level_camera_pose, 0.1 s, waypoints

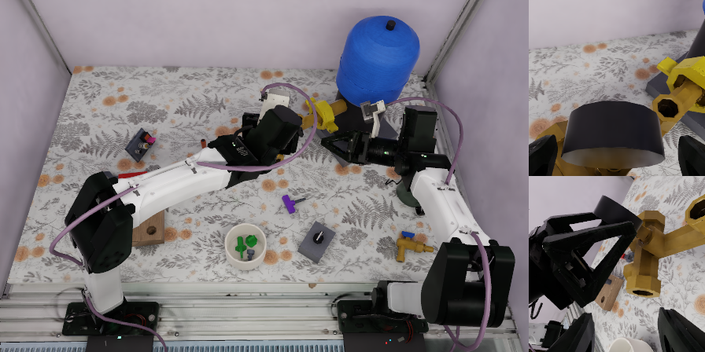R 170 706 485, -89 27 36, 43 77 48, 38. L 51 715 547, 18 48 86, 98 -2 -20, 75. Camera 956, 3 87 49, 100 -4 0
R542676371411527536543577548038 L513679387518548586598498480075

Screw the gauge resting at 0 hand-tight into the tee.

R542676371411528536543576548039 L513679388521548585597498478076
